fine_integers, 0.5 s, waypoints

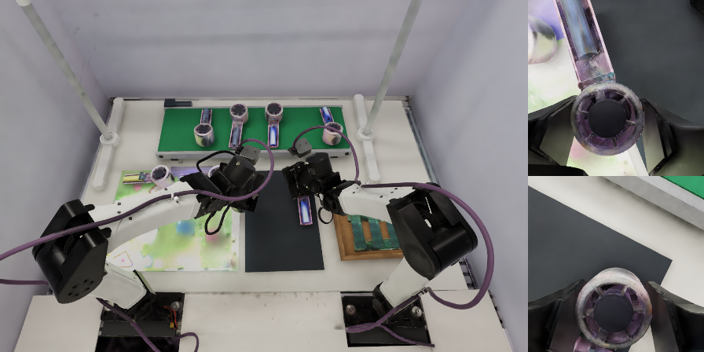R 368 -105 38, 70 34 -63, 48 -87 7, 59. L 279 64 94, 59 -24 -77, -33 -94 4, 59. Camera -113 9 851, 52 0 -86, 2 -100 2
36757,-10454,3760,-26045,-7208,-12708,5851,27910,6434,9398,27846,-4524,9847,5882

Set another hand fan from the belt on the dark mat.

37293,-10457,4671,-25987,-6693,-13298,1796,27717,2804,7187,27433,-3808,10937,1844
